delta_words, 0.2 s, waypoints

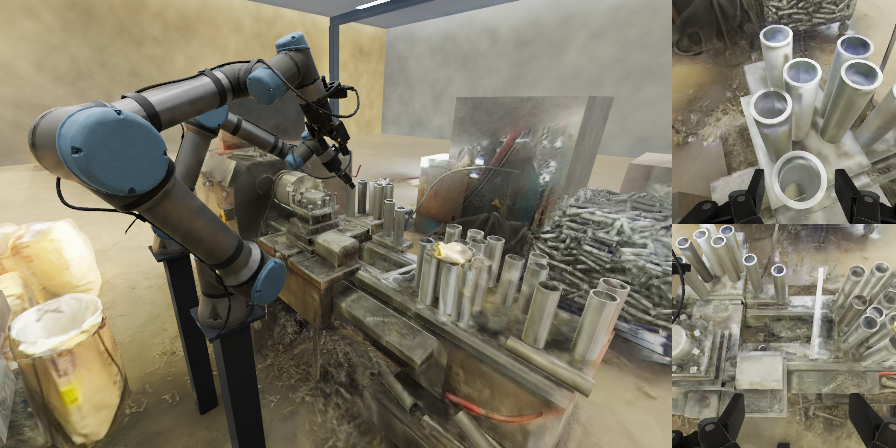R 0 144 946, 37 87 33, 65 1 -76, 88. L 68 370 1434, 60 77 22, 33 1 -94, 64. Camera 1496, 0 37 93, 100 0 0

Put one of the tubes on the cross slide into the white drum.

L down 4 tipaway 0
